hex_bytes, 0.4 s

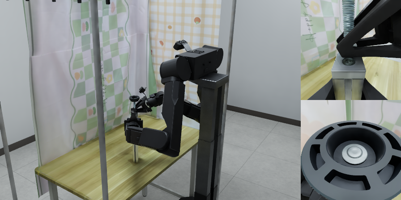R -90 655 1632, -91 39 -15, -16 0 99, 20. L -89 713 1629, 3 0 100, 100 0 -3, 30. Camera 979, 0 34 94, 100 0 0

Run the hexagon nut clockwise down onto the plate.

88486F7D479686B7CE901800800800800800800FFF
